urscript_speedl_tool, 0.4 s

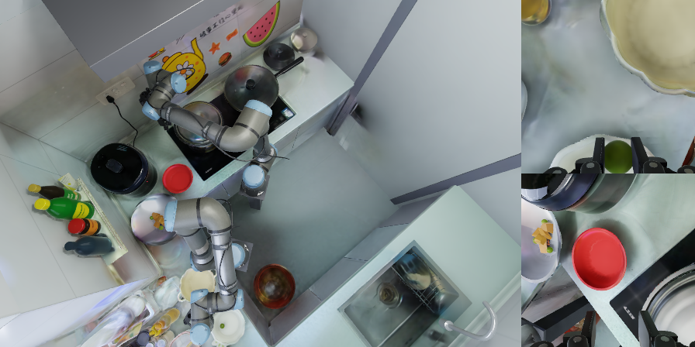R -478 1233 595, -5 88 -47, 10 47 87, 40. L -260 1454 -338, -8 100 0, 51 4 86, 25. Camera 1582, 0 96 27, 100 0 0

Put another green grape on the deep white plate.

speedl(in_tool([0.000, 0.000, 0.000, 0.00, 0.00, 0.00]), a=5) # right
rq_move(138) # right
speedl(in_tool([-0.130, 0.023, 0.019, -0.07, -0.13, -0.11]), a=5) # left
rq_move(181) # left
